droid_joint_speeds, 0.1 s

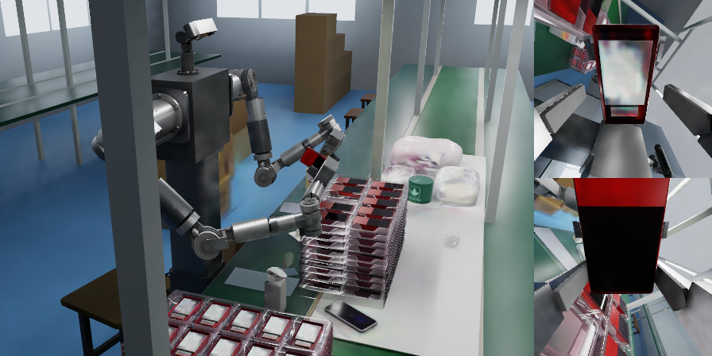R joints 135 -97 -122 -56 107 65 -144, 431 151 350, -9 100 4, 47 1 88, 58. L joints -102 -96 77 -115 -90 104 -65, 398 188 367, 1 -100 0, 47 0 88, 80. Camera 857 -1616 978, -32 88 -34, 94 34 0

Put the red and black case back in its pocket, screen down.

[0.00, 0.00, 0.00, 0.00, 0.00, 0.00, 0.00, 0.79, 0.08, 0.01, 0.24, -0.07, 0.10, -0.20, 0.00, 0.00]
